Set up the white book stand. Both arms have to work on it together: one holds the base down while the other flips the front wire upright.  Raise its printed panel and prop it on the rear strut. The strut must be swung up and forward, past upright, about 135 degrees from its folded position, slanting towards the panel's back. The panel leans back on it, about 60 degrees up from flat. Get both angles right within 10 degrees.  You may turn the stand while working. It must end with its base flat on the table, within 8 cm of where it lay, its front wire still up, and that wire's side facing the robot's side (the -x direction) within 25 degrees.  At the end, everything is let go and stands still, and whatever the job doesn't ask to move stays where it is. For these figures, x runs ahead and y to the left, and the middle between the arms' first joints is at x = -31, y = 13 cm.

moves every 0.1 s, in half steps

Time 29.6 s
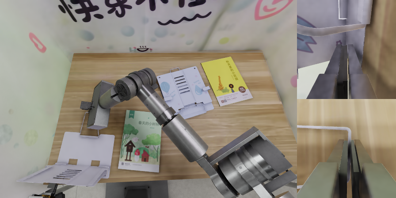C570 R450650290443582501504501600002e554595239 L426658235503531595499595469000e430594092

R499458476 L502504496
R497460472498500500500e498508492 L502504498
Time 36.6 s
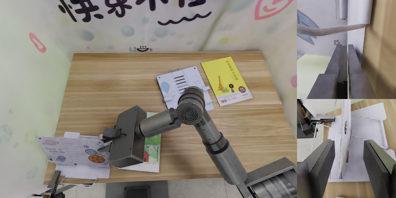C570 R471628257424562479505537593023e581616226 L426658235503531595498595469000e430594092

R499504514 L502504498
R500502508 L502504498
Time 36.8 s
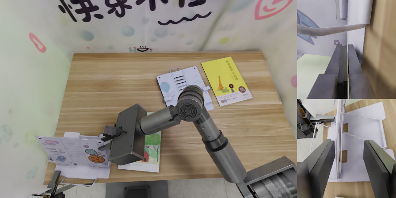C570 R471628258424562478504538592023e581616227 L426658235503531595498595469000e430594092

L500504498
L502504496
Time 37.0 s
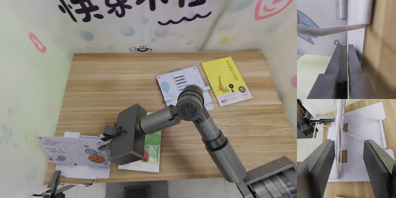C570 R471628258424562478504538592023e581616227 L426658235503531595498595469000e430594092

L502504498
L500504498
L502504498
L502504498
L500504498
R500498500498500500521 L502500496
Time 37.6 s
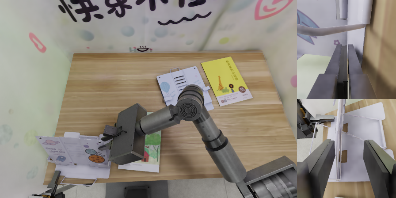C570 R471628258424562478504538592031e580616227 L426658235503531595498595469000e430594092

R502498498498502500521 L502496496
R512490503500502500506 L502492494
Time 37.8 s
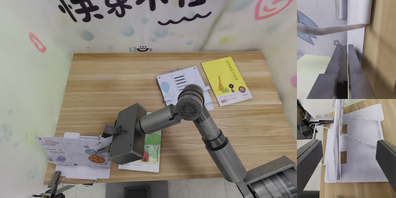C570 R471627258424562479505538592044e581616227 L426658234503532595498595468000e430594092

R524480503 L500484494
R539468512 L499484482
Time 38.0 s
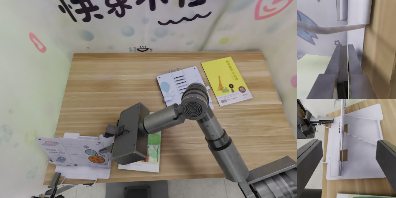C570 R474625259424562478505538592044e582615228 L426657233503533594499594467000e430592090

R551460516 L499484472
R555458519 L502490464
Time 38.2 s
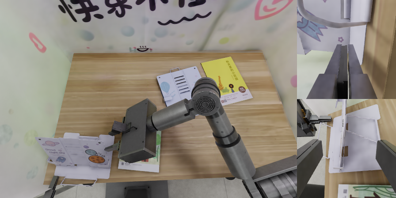C570 R479621260424561478505538592044e585614230 L426655230503533594499594467000e429589088

R553458518 L502494460
R539468514 L501498468
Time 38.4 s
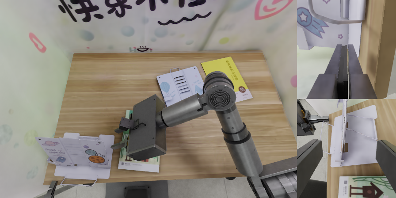C570 R484617262424561478505538592044e587613232 L426655226503533594499594467000e428587086

R526478511 L501498478
R512490505 L500498490
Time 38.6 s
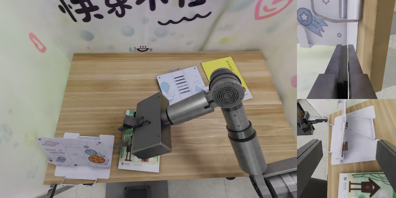C570 R486615262424561479505538592044e589612232 L426654225503533594499594467000e427585085

R504498502
hold
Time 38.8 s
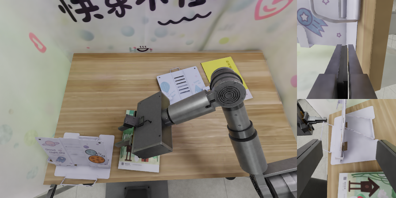C570 R487615263424561479505538592044e589612233 L426654224503533594499594467000e427585085

hold
hold
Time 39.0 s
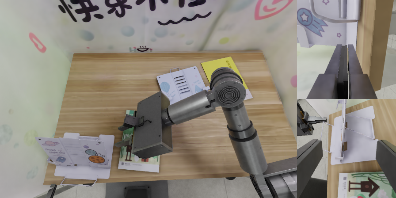C570 R487615263424561479505538592044e589612233 L426654224503533594499594467000e427585085

hold
hold
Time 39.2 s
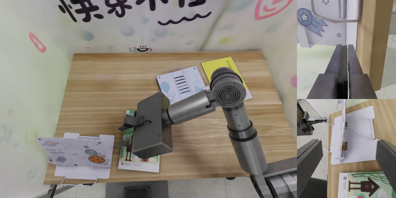C570 R487615263424561479505538592044e589612233 L426654224503533594499594467000e427585085

hold
hold
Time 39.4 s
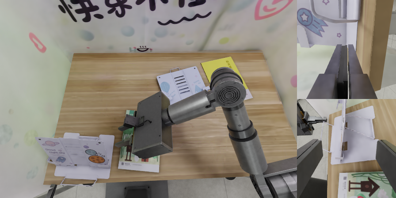C570 R487615263424561479505538592044e589612233 L426654224503533594499594467000e427585085

hold
hold
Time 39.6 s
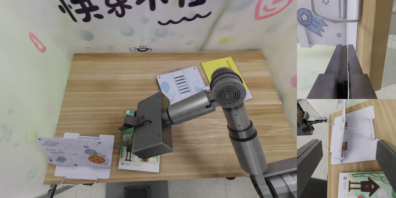C570 R487615263424561479505538592044e589612233 L426654224503533594499594467000e427585085

hold
hold
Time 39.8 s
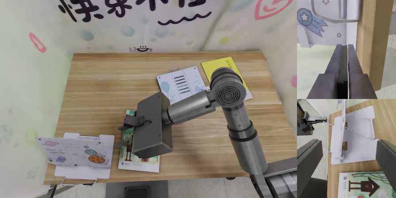C570 R487615263424561479505538592044e589612233 L426654224503533594499594467000e427585085

done
